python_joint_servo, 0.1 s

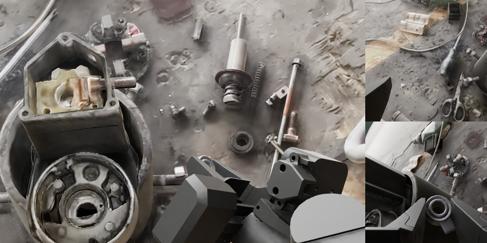R joints 21 100 62 13 -19 43, 449 -52 171, 68 62 -40, 19 -67 -72, 19. L joints -1 70 73 -44 1 0, 350 281 270, 75 -3 -66, -3 -100 1, 85. Camera 194 -62 1005, 34 4 -94, 12 -99 0
right.servo_j([0.374, 1.744, 1.087, 0.222, -0.332, 0.753])
right.gripper.move(0.019)
left.servo_j([-0.019, 1.214, 1.268, -0.773, 0.018, 0.002])
left.gripper.move(0.085)

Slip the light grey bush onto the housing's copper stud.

right.servo_j([0.371, 1.729, 1.093, 0.255, -0.355, 0.895])
right.gripper.move(0.000)
left.gripper.move(0.086)
